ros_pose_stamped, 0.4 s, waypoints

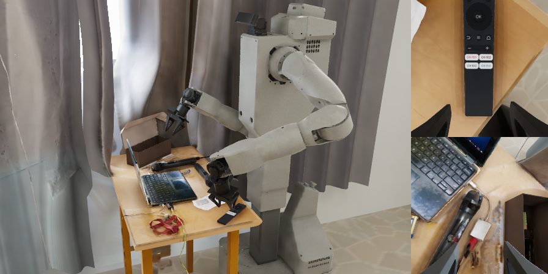R 469 -185 197, 60 21 -78, 59 -77 24, 44. L 410 404 68, -25 -18 -95, -58 82 0, 58. Camera 976 1694 874, -33 -88 -34, -94 35 0
right_pose: {position: {x: 0.4690, y: -0.1847, z: 0.1969}, orientation: {x: 0.880, y: 0.336, z: 0.334, w: 0.010}}
right_gripper: {position: 0.0442}
left_pose: {position: {x: 0.4104, y: 0.4041, z: 0.0682}, orientation: {x: 0.300, y: -0.941, z: 0.049, w: 0.146}}
left_gripper: {position: 0.0579}

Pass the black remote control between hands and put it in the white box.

right_pose: {position: {x: 0.4691, y: -0.1847, z: 0.1968}, orientation: {x: 0.880, y: 0.336, z: 0.334, w: 0.010}}
right_gripper: {position: 0.0454}
left_pose: {position: {x: 0.4177, y: 0.4060, z: 0.0135}, orientation: {x: 0.297, y: -0.942, z: 0.047, w: 0.152}}
left_gripper: {position: 0.0590}
